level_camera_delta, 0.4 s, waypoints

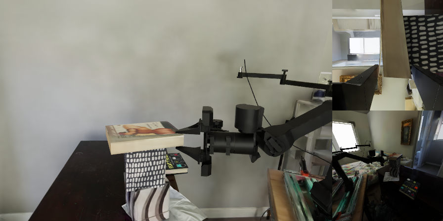R 50 231 535, -98 8 20, 7 100 -3, 44. Camera 506, 1 26 96, 100 -5 0

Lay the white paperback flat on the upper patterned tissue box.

R500496501500500502501
